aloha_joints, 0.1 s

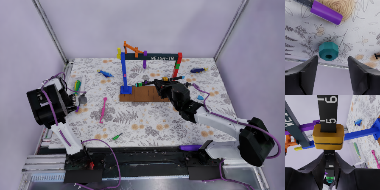R joints 40 71 39 17 23 101, 335 -68 244, 93 28 -22, -24 2 -97, 16. L joints 23 108 71 -54 0 96, 291 471 30, -2 -1 -100, -95 -30 2, 54. Camera -199 42 899, 57 -4 -82, -3 -100 2
[0.407, 1.888, 1.236, -0.947, -0.004, 1.668, 0.61, 0.699, 1.232, 0.681, 0.295, 0.399, 1.761, 0.18]

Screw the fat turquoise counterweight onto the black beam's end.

[0.405, 1.909, 1.213, -0.880, -0.004, 1.657, 0.62, 0.699, 1.232, 0.681, 0.295, 0.399, 1.761, 0.00]
